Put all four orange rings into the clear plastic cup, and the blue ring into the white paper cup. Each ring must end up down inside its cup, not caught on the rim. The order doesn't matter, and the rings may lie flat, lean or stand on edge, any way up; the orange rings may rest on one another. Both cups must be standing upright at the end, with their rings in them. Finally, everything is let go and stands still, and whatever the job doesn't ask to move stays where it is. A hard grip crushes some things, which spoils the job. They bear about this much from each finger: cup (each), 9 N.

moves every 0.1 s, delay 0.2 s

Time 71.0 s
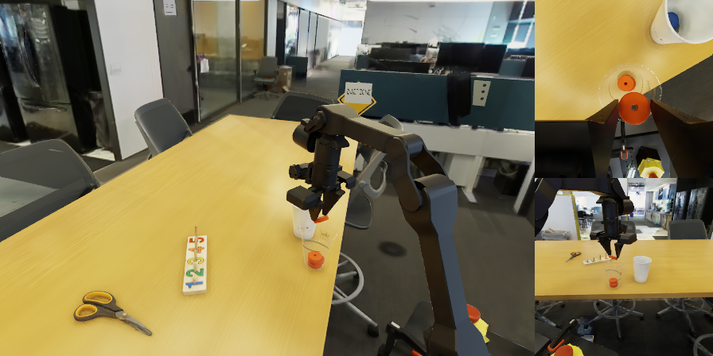C525 R536605412499600504576498566033

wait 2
R500502500
R500504500
R501505499
R500505500
R500504500
R500504500
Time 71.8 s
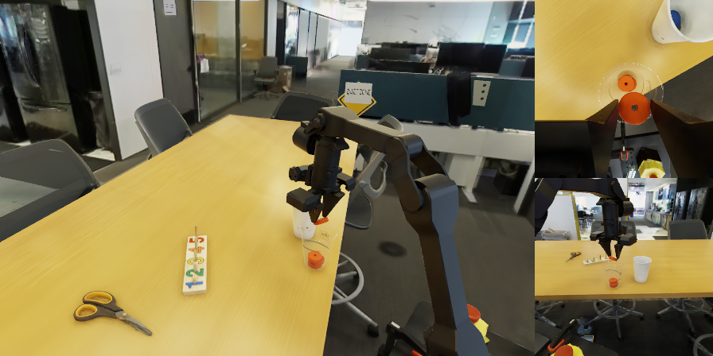C525 R536606412499600504576499566033

R500502499
R500503500
R500504499499500500500
R500505500
R500505500
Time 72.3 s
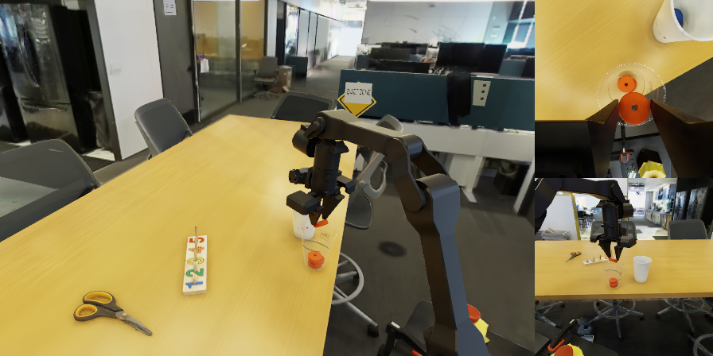C525 R536608412499600504576499566033

R499505500
R499505499499500499500
R500502500
R500503500
R500504500
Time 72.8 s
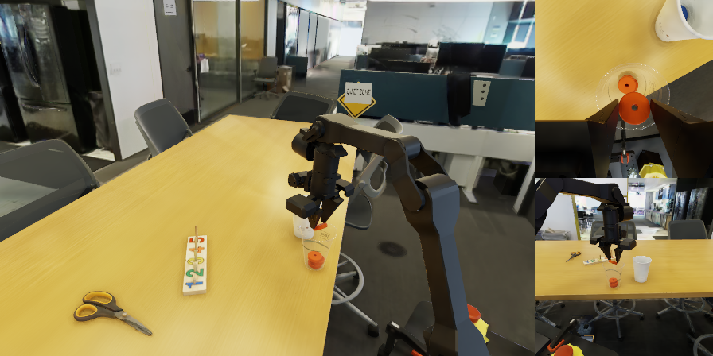C525 R536610412499600502575499566033

R500505500
R500504500
R500504500
R500504500
R500503500
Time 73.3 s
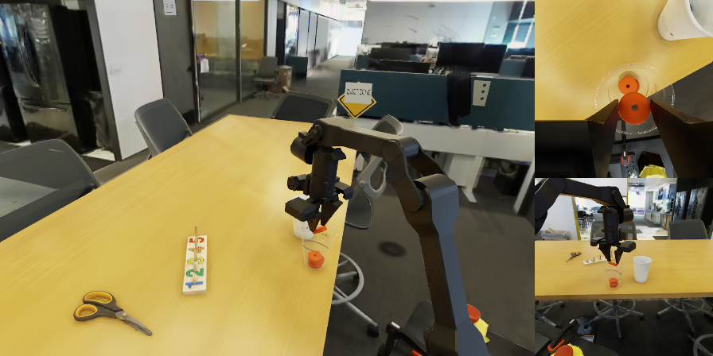C525 R535612412499600502575499566033

R500503499
R500503500499499500500
R500504500
R500504500
R500506499
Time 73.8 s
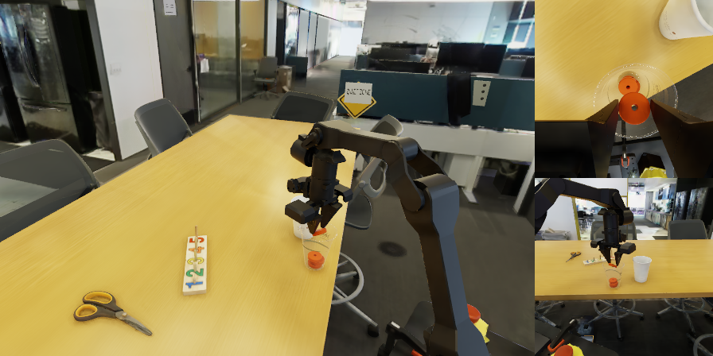C525 R536614412500600501575499566033

R500505500
R500503500
R500502500
R500504499499500499500
R500505500
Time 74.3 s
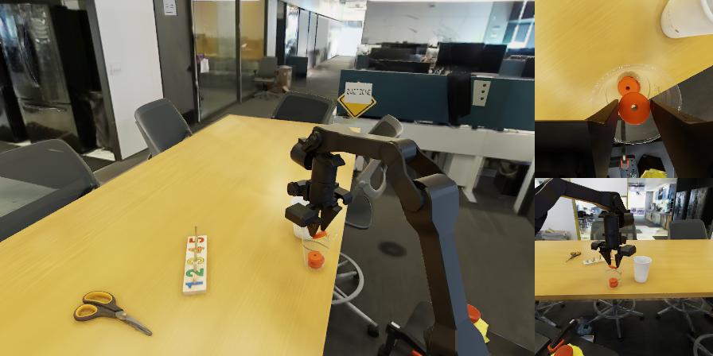C525 R536616412500600501575500566033

R500504500
R500504500
R500505500
R500503500
R500503500
